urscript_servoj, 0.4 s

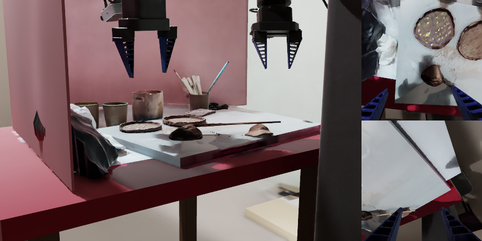R joints -29 -27 17 -94 -48 108 -20, 285 -174 157, -18 14 -97, -62 -78 0, 59. L joints -20 21 -10 -107 25 109 54, 318 205 159, 6 -4 -100, 21 -98 5, 97. Camera -396 696 215, 76 -62 -18, -63 -78 0
servoj([-0.5044, -0.4738, 0.3012, -1.6477, -0.8314, 1.8868, -0.3539]) # right
rq_move(111) # right
servoj([-0.3447, 0.3682, -0.1742, -1.8709, 0.4420, 1.8985, 0.9385]) # left
rq_move(15) # left

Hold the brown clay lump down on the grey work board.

servoj([-0.3545, -0.3638, 0.2095, -1.5805, -0.8691, 1.7842, 0.1173]) # right
rq_move(164) # right
servoj([-0.3567, 0.3806, -0.3388, -1.7599, 0.4324, 1.8152, 0.5747]) # left
rq_move(40) # left
